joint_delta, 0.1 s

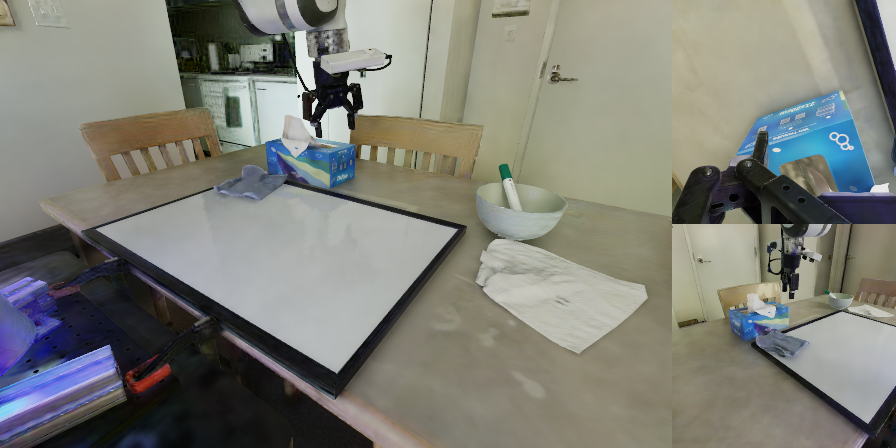R joints 3 34 0 -97 -3 137 -63, 704 39 139, 11 -4 -99, -92 38 -11, 88. Camera 38 -447 304, 72 53 -44, 59 -81 0

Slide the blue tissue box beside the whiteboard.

R482487510466523525490500
